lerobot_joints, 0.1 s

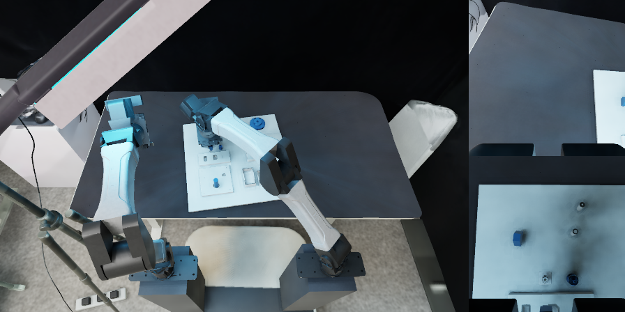R joints 45 144 140 -64 17 35, 398 116 79, 46 4 -89, 13 -99 2, 10. L joints 12 73 65 -36 0 0, 329 317 197, 70 15 -70, 21 -98 0, 0. Camera -194 41 917, 55 -1 -84, -2 -100 0
{"right_j1.pos": 45.2, "right_j2.pos": 144.4, "right_j3.pos": 140.1, "right_j4.pos": -64.0, "right_j5.pos": 17.1, "right_j6.pos": 34.5, "right_grip.pos": 13, "left_j1.pos": 11.8, "left_j2.pos": 73.0, "left_j3.pos": 64.6, "left_j4.pos": -36.3, "left_j5.pos": 0.1, "left_j6.pos": -0.5, "left_grip.pos": 0}

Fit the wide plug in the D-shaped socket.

{"right_j1.pos": 44.7, "right_j2.pos": 148.7, "right_j3.pos": 143.1, "right_j4.pos": -68.0, "right_j5.pos": 15.7, "right_j6.pos": 34.1, "right_grip.pos": 0, "left_j1.pos": 11.8, "left_j2.pos": 73.0, "left_j3.pos": 64.6, "left_j4.pos": -36.3, "left_j5.pos": 0.1, "left_j6.pos": -0.5, "left_grip.pos": 0}
